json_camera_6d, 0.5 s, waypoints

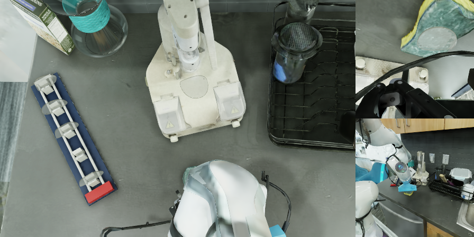R 39 128 816, -25 -28 93, -85 52 -8, 82. Camera 888, -10 -31 -95
{"arm": {"position": [0.039, 0.128, 0.816], "rotation": [0.461, 0.808, 0.368, -0.851, 0.520, -0.077], "gripper": 0.082}}

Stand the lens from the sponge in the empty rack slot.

{"arm": {"position": [0.044, 0.143, 0.834], "rotation": [0.459, 0.793, 0.400, -0.844, 0.530, -0.082], "gripper": 0.082}}
